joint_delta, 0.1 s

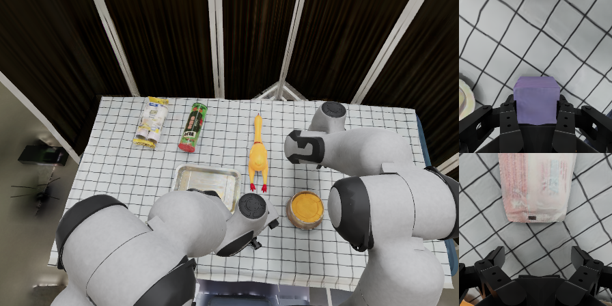R joints 5 26 -3 -124 3 149 -9, 565 -240 42, 0 0 -100, -60 -80 0, 85. L joints -23 8 -18 -159 10 166 -37, 277 -12 32, 0 0 -100, -85 -52 0, 42. Camera 50 30 1077, 46 2 -89, 4 -100 -1

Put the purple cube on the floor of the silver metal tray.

L519417462493394431591479
